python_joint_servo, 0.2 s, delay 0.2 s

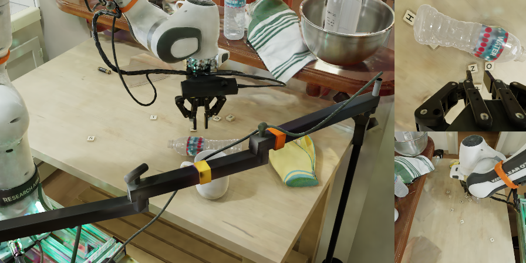R joints -17 9 -4 -138 0 147 -67, 460 -180 58, -1 -1 -100, -70 71 0, 27. Camera -375 -796 811, 64 48 -60, 60 -80 0
arm.servo_j([-0.302, 0.155, -0.065, -2.411, 0.004, 2.571, -1.161])
arm.gripper.move(0.027)

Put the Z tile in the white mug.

arm.servo_j([-0.305, 0.206, -0.049, -2.397, 0.017, 2.614, -1.266])
